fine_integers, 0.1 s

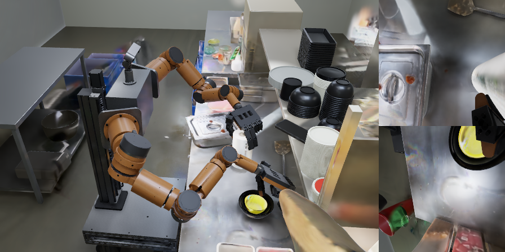R 768 -432 180, -32 -14 -94, -77 61 17, 76, tips -96 -68 154, -120 -145 155, -97 -166 151, -37 -90 42, -19 -109 34. L 652 3 188, -10 11 -99, 92 -38 -13, 83, tips -87 57 160, -141 165 139, -105 176 147, -36 90 43, -19 109 34. Base. Camera 519 -1543 1324, -9 82 -56, 99 11 0
76850,-43208,17950,12437,-24951,-266,7583,-9592,-6839,15359,-11994,-14545,15518,-9750,-16619,15105,-3739,-9039,4247,-1930,-10905,3401,65166,322,18767,-24915,-16640,390,8306,-8739,5739,16039,-14074,16543,13891,-10528,17591,14747,-3649,9027,4318,-1883,10939,3420,0,0,0

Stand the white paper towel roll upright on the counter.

76843,-43236,17971,12448,-24943,-280,7547,-9594,-6913,15299,-12014,-14567,15516,-9781,-16655,15098,-3774,-9072,4210,-1923,-10895,3405,64436,-784,17156,-24943,-16609,369,8054,-8736,5711,16055,-14047,16519,13916,-10504,17549,14719,-3673,9043,4279,-1900,10950,3388,0,5,6
